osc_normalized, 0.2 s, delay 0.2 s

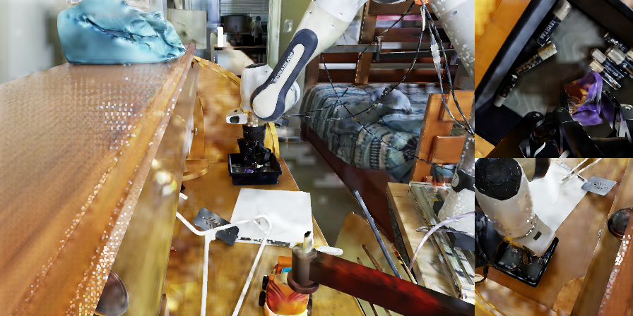R 576 -222 36, 2 -8 -100, -81 58 -6, 34. Camera 375 808 512, 22 -89 -39, -97 -24 0

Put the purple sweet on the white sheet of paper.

[0.001, 0.000, 0.152, 0.000, 0.000, 0.000, 0.99]
